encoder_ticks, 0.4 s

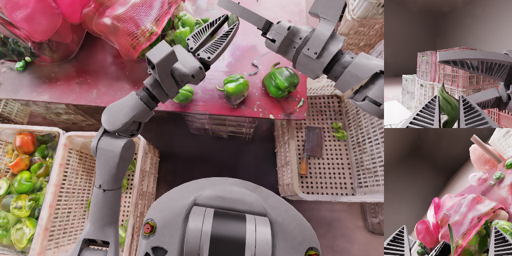R joints -18 -32 -21 -93 97 -42 -1, 690 38 338, 58 81 -9, 47 -42 -77, 119. L joints 46 14 1 -110 -22 19 -34, 661 53 323, 75 -66 11, -66 -75 5, 27. Camera 269 19 772, 28 17 -94, 15 -98 -13
1842,1689,1809,994,3152,1571,2034,119,2570,2207,2055,802,1802,2264,1664,27

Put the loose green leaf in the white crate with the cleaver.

1842,1689,1809,994,3152,1571,2034,35,2570,2207,2055,802,1802,2264,1664,26
